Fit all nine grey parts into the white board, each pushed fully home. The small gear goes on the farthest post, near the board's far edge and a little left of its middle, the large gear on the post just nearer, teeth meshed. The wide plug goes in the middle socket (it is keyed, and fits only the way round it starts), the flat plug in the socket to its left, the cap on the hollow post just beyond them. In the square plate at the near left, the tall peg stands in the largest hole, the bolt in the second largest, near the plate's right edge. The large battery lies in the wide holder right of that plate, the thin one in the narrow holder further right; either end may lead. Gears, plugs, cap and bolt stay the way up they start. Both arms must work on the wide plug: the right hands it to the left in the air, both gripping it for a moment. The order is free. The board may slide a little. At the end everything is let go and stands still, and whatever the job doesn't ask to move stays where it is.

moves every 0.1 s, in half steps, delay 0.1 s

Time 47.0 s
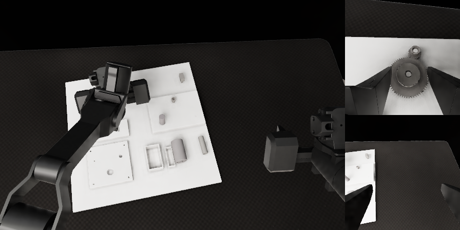C565 R559624301496564577600500504086 L459684355484572568598502521045

L608484487486548501485
L608492489486548503485
L608494489486548503500
L608494487486548501500
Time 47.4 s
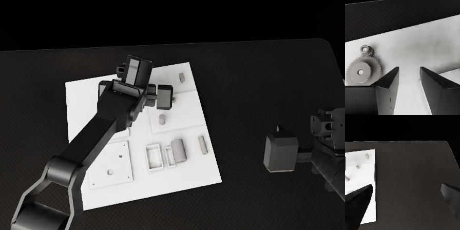C565 R559624301496564577600500504086 L480682353504579561599503489029

L596494490488542501500
L581494490490536501500
L557494494494526499500
L536494498496516500500
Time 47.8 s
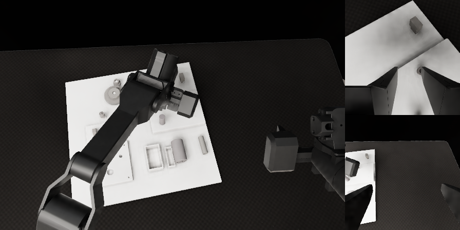C565 R559624301496564577600500504086 L498682350519584550593502462030

L518496500498508500500
L508492501
L502494502
L502494502
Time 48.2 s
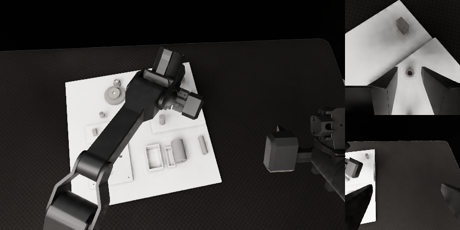C565 R559624301496564577600500504086 L501683349522585548590501457030

L502494502
L502494502
L502494502
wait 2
L502516500
L502532502
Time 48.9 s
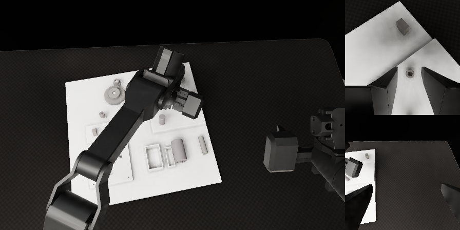C565 R559624301496564577600500504086 L501682350522585548590501457030

L500534500
L500524500
L500512500500500500470
L500504500500500500470
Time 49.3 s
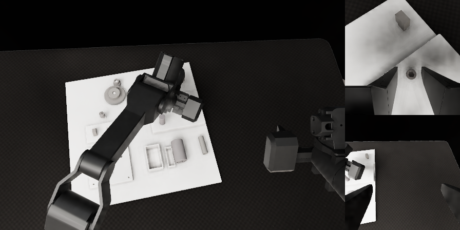C565 R559624301496564577600500504086 L501687350522585548590501457023

L500504498500500500485
L500502500500500500492
L500502500500500500492
L500500500500500500492
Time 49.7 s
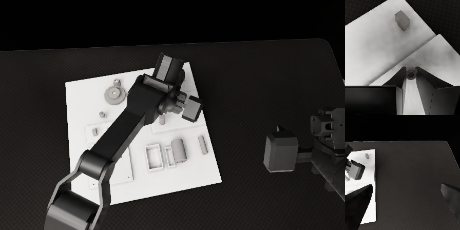C565 R559624301496564577600500504086 L501687350522584549590501457009

hold
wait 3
L500484498
L500468498
L478454478498498502492
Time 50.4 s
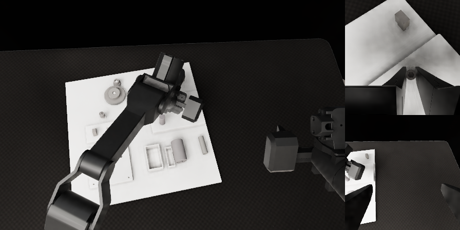C565 R559624301496564577600500504086 L501686350522585548590501457009

L458450455496496502492
L435472431492492503492
L424492416490490503492
L419504407489490505492
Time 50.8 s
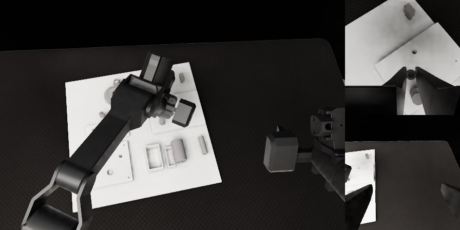C565 R559624301496564577600500504086 L492679339519587545592500460009

L417504407489490505492
L419506409489490505492
L419508411490490503492
L431514425492492503492
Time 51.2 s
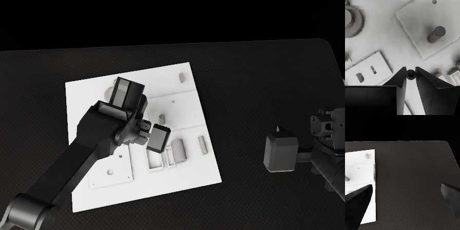C565 R559624301496564577600500504086 L476679321513591539594501467009

L444522438494492503492
L469526465
L486526484
L496514498
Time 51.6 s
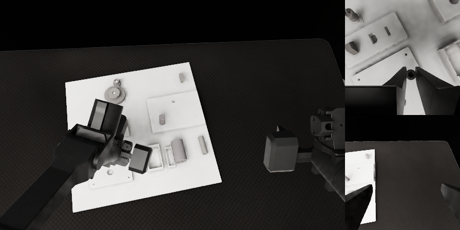C565 R559624301496564577600500504086 L466683310510593536596501471009

L498504500
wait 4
L500502502
L500506502
L502508502
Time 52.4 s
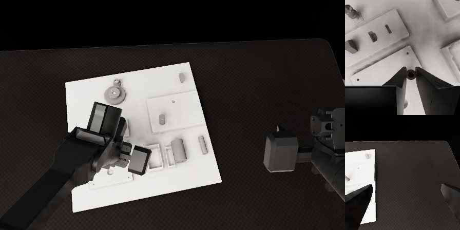C565 R559624301496564577600500504086 L466684310510592537596501471009

L502508502
L502506504500502498492
L501504506502500498492
L500502502513500495492
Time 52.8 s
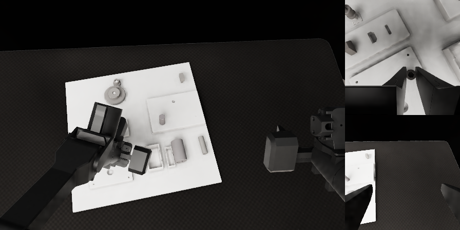C565 R559624301496564577600500504086 L466686311511592537596501471009

L500504496521500494492
L499506492521500494492
L497506492519500494492
L499506494510500497492
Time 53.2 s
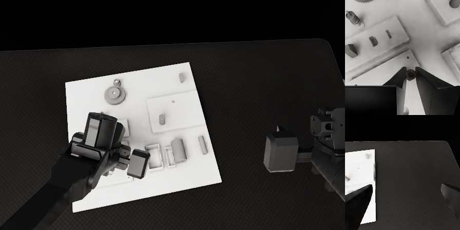C565 R559624301496564577600500504086 L466685311515586549596501471009

L499506494
hold
L498504496
L498506496
L500504496
L500504498
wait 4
L500494500494500501492
L498488500488500503492
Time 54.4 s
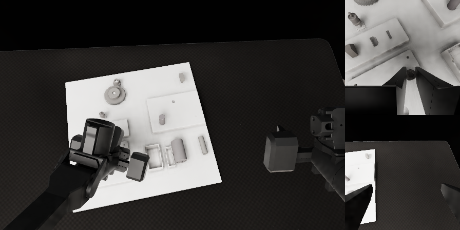C565 R559624301496564577600500504086 L466685310515584552596501471009

L498490500477500506492
L502494502471500509492
L503494506483500504492
L501496506
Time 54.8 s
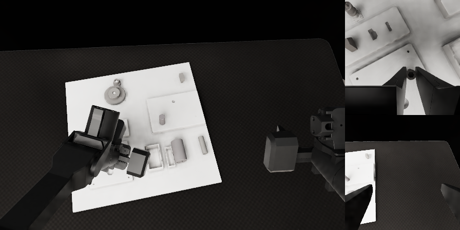C565 R559624301496564577600500504086 L465685309511592537596500470009

L501500506
L501502506
L503500508
L503500510506500499492
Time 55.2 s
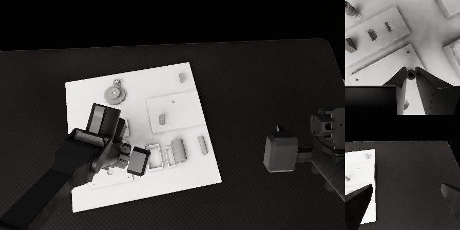C565 R559624301496564577600500504086 L466686310511593536596500470009

L501498506515500495492
L502496500523500494492
L500494500525500493492
L498496500523500494492
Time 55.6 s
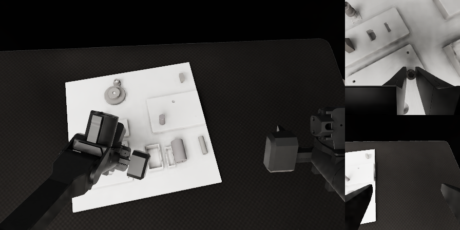C565 R559624301496564577600500504086 L466687309514589544596500470009

L500496502515500495492
L500494502506500499492
L502492504
L502494504
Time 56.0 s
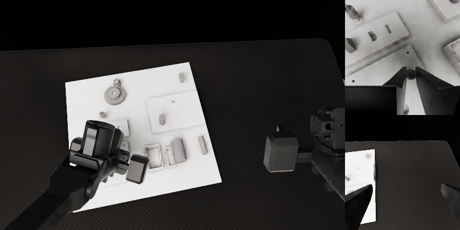C565 R559624301496564577600500504086 L465687309515585551596500470009

L504494504
L502494504
L500494504
L502496502
L502496502
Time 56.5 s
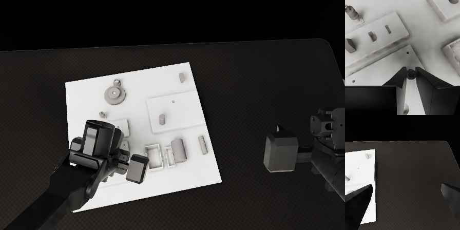C565 R559624301496564577600500504086 L465687309515585551596500470009

L500496504
hold
L500502502
L500508500
L500510500
L500510500
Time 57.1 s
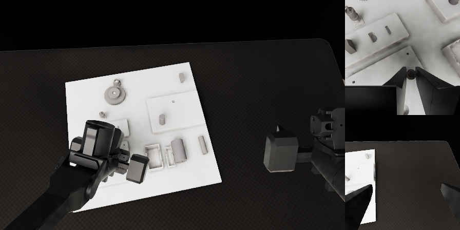C565 R559624301496564577600500504086 L466687309516584551596500470009

L500508498
L498504498
L498504498
L500504498
L500504498
L498504498
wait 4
L500498500500500500516
L500496500500500500516
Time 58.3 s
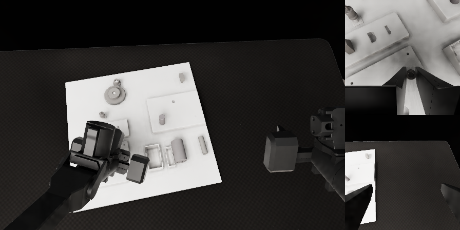C565 R559624301496564577600500504086 L466688309516584552595500470009

L500498498500500500515
hold
L504476502
L506456505498500500500
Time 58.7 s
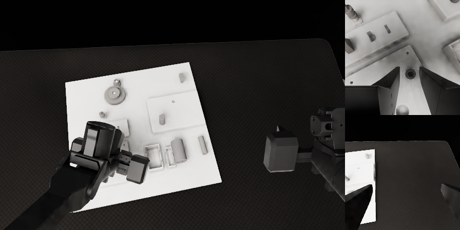C565 R559624301496564577600500504086 L466687309516584551595500470024

L537448534492504503500
L566454557483510506500
L589464576481514508510
L590478578479514508510
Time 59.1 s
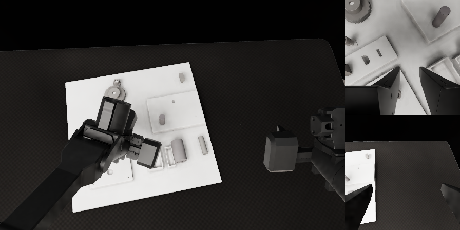C565 R559624301496564577600500504086 L475679317515588544594501466027

L581486569481512508500
L570488560483510506500
L548490541487506505500
L531492527492504503500
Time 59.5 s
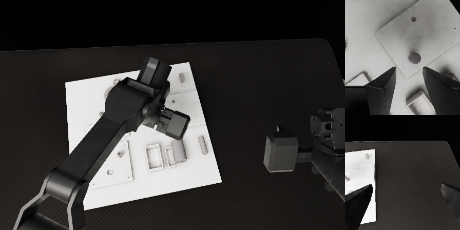C565 R559624301496564577600500504086 L490677330513594531591501459034

L515496512
L506498505
hold
hold
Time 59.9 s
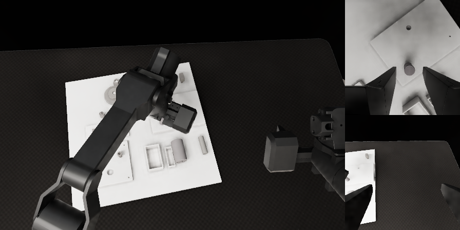C565 R559624301496564577600500504086 L493677333512595528590501457034

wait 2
L500518500
L500538500
L498550498
L500544500
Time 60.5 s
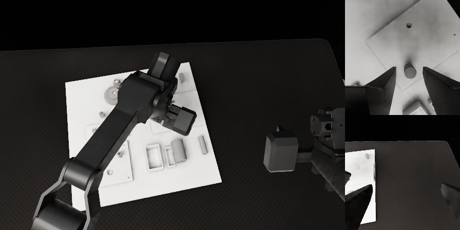C565 R559624301496564577600500504086 L493682333512595528590501457034

L500528500
L500518500
L500508500500500500472
L500502500500500500472
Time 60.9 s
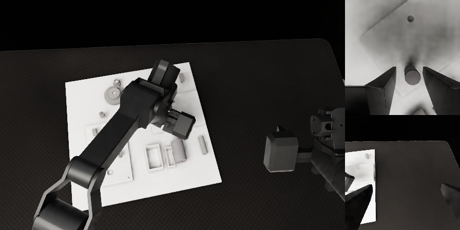C565 R559624301496564577600500504086 L493687333512595528590501457027

L500500498500500500486
L500500498500500500494
L500502498500500500494
L498500500500500500494
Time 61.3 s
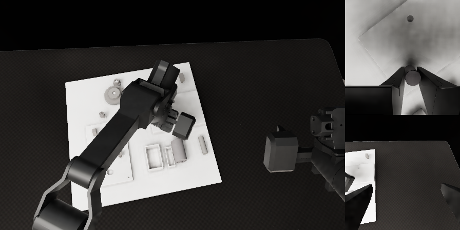C565 R559624301496564577600500504086 L493687333513595529590501457013

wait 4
L500486500
L500470500
L484456482498498500490
L467450464498496500490
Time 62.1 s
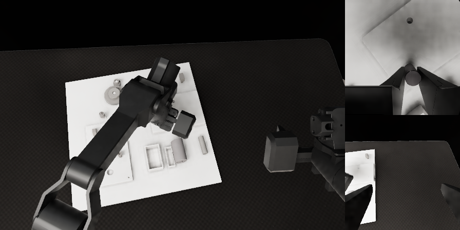C565 R559624301496564577600500504086 L493684332512595528590501457012

L442470440496492502490
L425490424494488503490
L418504417492486503490
L418504417494488503490
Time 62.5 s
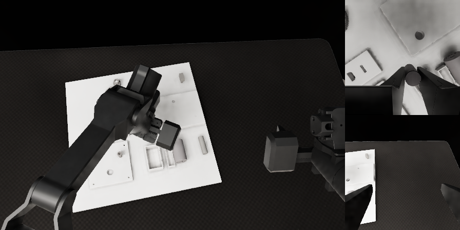C565 R559624301496564577600500504086 L481678319510596525593500463012

L420506419494488501490
L424508420494488501490
L437516433496490502490
L449522446496494502490
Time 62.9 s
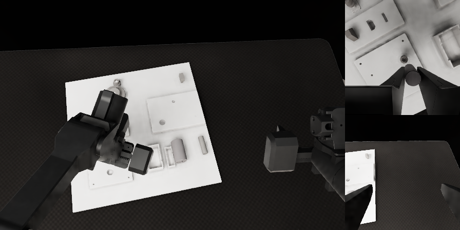C565 R559624301496564577600500504086 L465679303506597522596501471012

L471526471
L487524489
L498514498
L500504500
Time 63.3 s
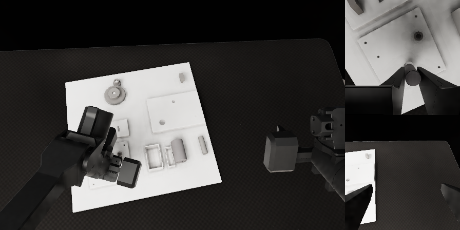C565 R559624301496564577600500504086 L459683298505598520596501473012

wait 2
L500506502500498502490
L500512502498498502490
L500512500
L500508502
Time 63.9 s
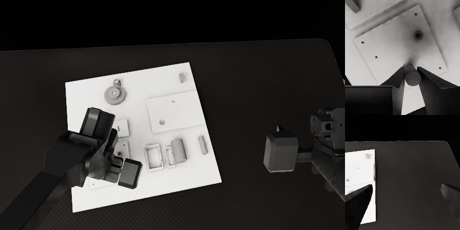C565 R559624301496564577600500504086 L460685298505598520596501473012

L502506504
L501504508
L502502504506500497490
L500502500515500495490
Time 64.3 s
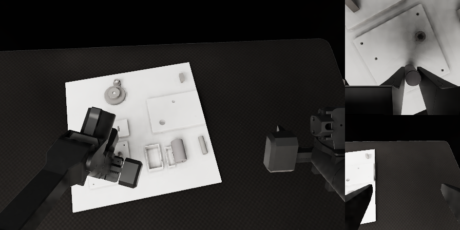C565 R559624301496564577600500504086 L460686298504598520596501474012

L498504496515500495490
L498502496512500497490
L500500500508500499490
hold
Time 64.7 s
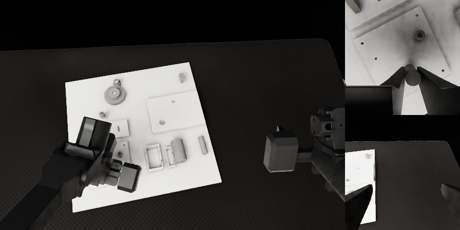C565 R559624301496564577600500504086 L459687298507596528596501474012

hold
hold
L500504500
L500510500
L500508500
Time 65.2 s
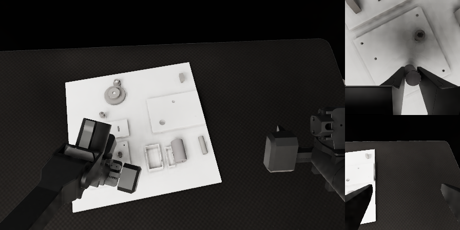C565 R559624301496564577600500504086 L459687298507595529596501474012

hold
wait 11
L500500500498500500516
L500498500498500500516
R483518504494498499462 L500498500500500500515
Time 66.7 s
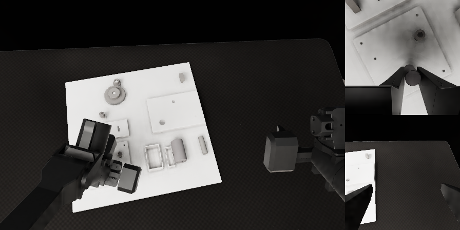C565 R559624301496564577600500504086 L460687298507595529596501474022

R467534507486498499462
R442560512474496497476 L498484500
R428576517468496497500 L498468500
R418586518466494496509 L494448503
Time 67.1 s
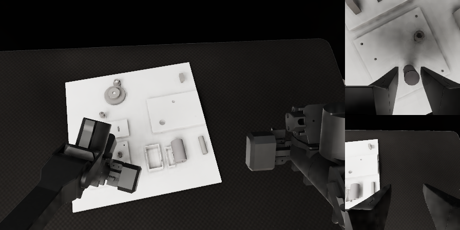C565 R551632302495573568600500507045 L460685298507595529596501474028

R416586517466494496500 L489438505500498500500
R416586517464494496500 L455440529498486500500
R416586517464492496500 L422450550498476500500
R416584517464492496500 L403464564498472500500
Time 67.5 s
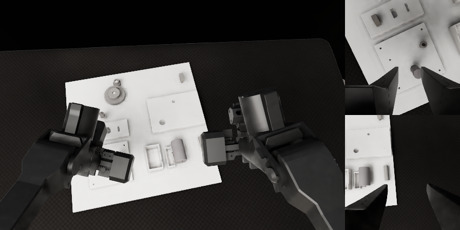C565 R534650305495588548599499512049 L454674302506596529598500480028

R416584517466492496500 L403472564498472500500
R414584517466494496500 L399476566496472502500
R414584517466494496500 L401478564496472500500
R424574512468494497500 L414480557498474500500
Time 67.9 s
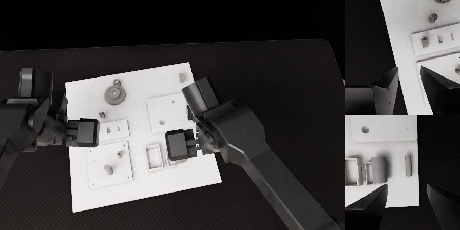C565 R517667309497597525599499517049 L434669315500596528600500499028

R434564511472494497500 L427484549498478500500
R455542509482496498500 L450488533498484500500
R469526507488498499500 L466492521498490500500
R488512503 L483496508
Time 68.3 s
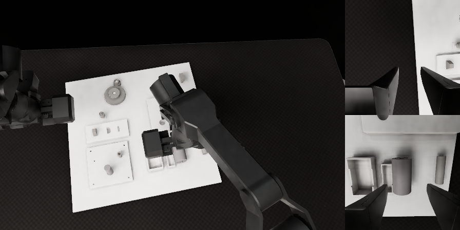C565 R506679310498600508598500520049 L421667324496596526599500513028

R496504502 L496498504
hold
hold
hold
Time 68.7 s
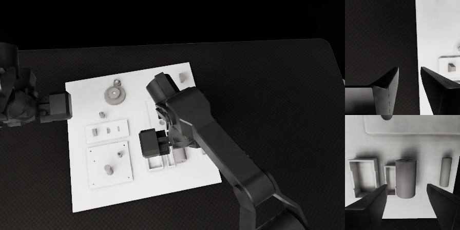C565 R505680311499600507598500520049 L420667325496597526599500514028

hold
R498516502
R498530504
R500538502
R500534500
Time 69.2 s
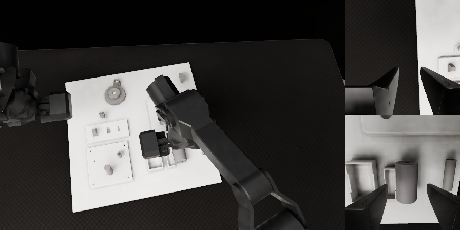C565 R505684311498600507598500520049 L420666325496597526599500514028

R500524500
R500516502
R500508500500500500470
R500502498500500500470
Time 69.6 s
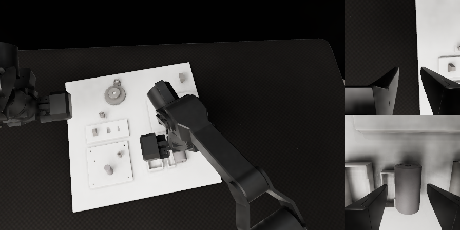C565 R504688311498600507598500520042 L420666325496597526599500514028

R502502498500500498483
R500500500500500500491
R500498500500500500491
R500500500500500500491
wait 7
R496484500
R492466497
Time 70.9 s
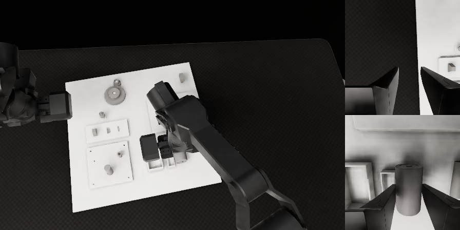C565 R504688311499600507598500520028 L420666325496597526599500514028

R463462490
R433468483
R428482480
R438492481
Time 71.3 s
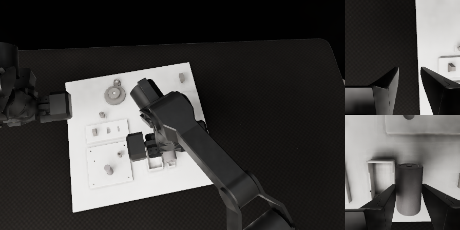C565 R495681309498600507598500520028 L420666325496597526599500514028

R461502490
R475506493500502500490
R490504497
hold
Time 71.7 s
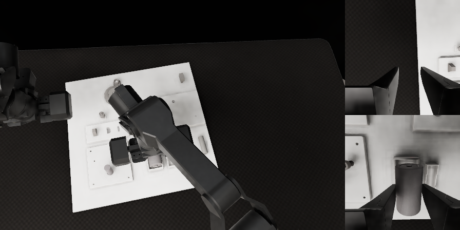C565 R488682306499600507598500520028 L420666325496597526599500514028

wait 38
R500506502
R496510504498500502490
R496516502
R498518502
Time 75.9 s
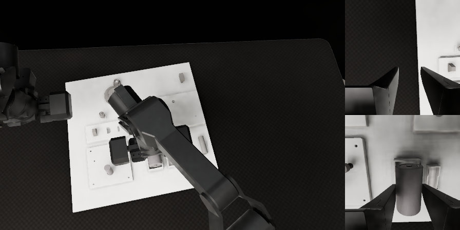C565 R488683307499600507598500519028 L420666325496597526599500514028

R500516502
R499512506
R500512504
R498512500
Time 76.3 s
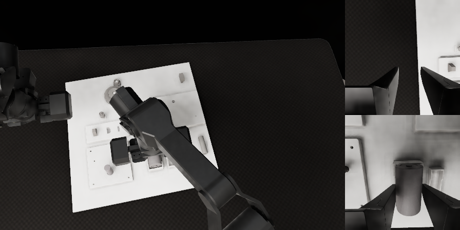C565 R488686307499600506598500519028 L420666325496597526599500514028

R500510500
R500510500
R500506500
hold
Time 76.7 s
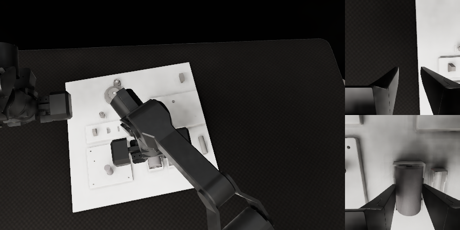C565 R488688307498600506598500519028 L420666325496597526599500514028

hold
hold
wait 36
R498500498500500500514
R498498498500500500514
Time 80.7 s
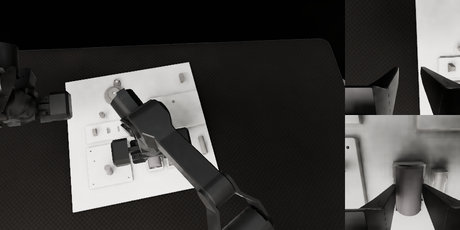C565 R488688307498600506598501519029 L420666325496597526599500514028

R500500500500500500511
hold
hold
hold
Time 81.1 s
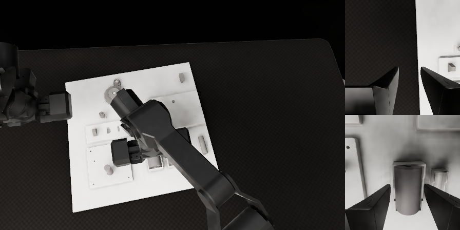C565 R488688307498600506598501519042 L420666325496597526599500514028

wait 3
R500482500
R500464500
R533458507
R567460515500498498500
R604488527498498498500
